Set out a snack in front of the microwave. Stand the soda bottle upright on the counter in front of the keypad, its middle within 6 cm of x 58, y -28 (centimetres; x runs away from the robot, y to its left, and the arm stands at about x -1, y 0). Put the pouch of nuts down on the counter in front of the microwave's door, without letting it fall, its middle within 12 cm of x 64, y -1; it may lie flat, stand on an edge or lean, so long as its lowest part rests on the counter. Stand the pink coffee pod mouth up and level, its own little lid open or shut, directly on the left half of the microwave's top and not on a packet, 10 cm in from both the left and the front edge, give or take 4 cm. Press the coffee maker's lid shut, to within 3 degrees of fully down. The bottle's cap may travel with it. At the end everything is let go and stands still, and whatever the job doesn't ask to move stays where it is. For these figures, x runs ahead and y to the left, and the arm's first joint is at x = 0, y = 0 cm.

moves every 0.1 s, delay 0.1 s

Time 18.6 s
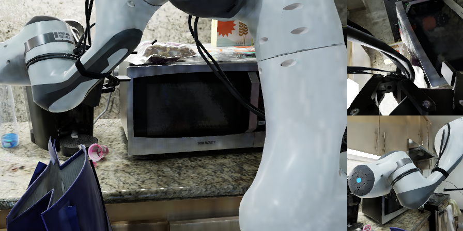C518 R474555528570512570476597507066e518503416

R485498517498499489500
R488497514498500491500
R490496511498500492500
R491496510499500492500
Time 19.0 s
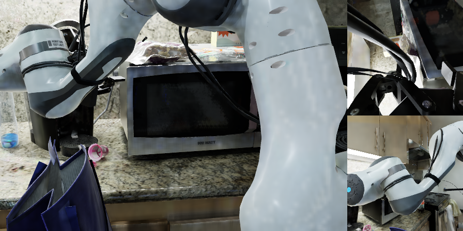C518 R470556533569509572483598505066e514507420

R491496509499500492500
R491496508499500492500
R492497507499500493500
R494497505499500494500
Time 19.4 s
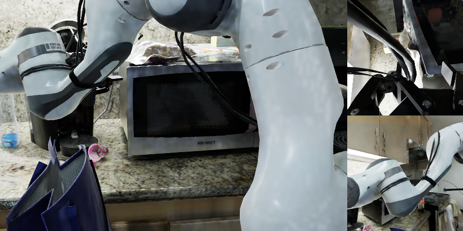C518 R468556536568507573486599504066e512509422

R496496503500501495500
R497496501500501495500
R497495500500501496500
R497495500500501496500
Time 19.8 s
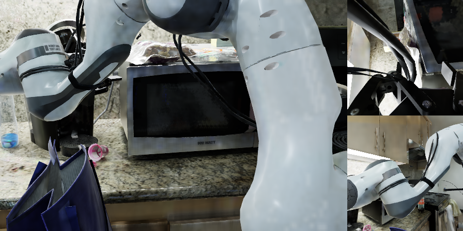C518 R467556537568506573488599504066e512510423

R498495500500501496500
R498497500500500496500
hold
hold
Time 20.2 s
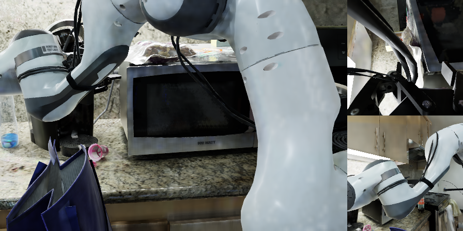C518 R466555536569504573491599504066e511510423

hold
hold
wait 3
R511500510
R522501521
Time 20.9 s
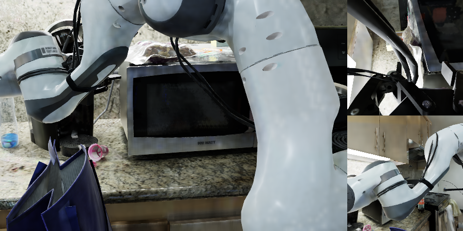C518 R466555537569503572492600504066e511511423

R531502531
R535503537
R532504534
R526504529
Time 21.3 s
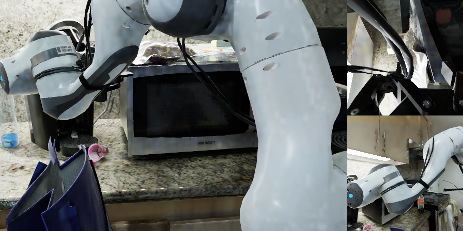C518 R475555545570501571493600505066e512511425

R515503517498498502500
R506503509498498502500
R500502504499497502500
R497502502499497502500
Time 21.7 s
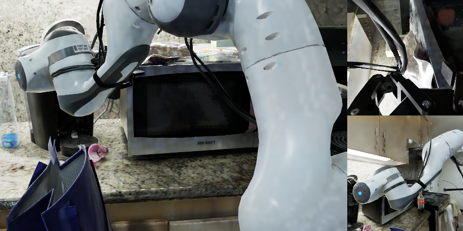C518 R480555550571502571493600505066e514511427

R498502502499497502460
R498502502499497502460
R499501501499498501460
R501500500499499501460
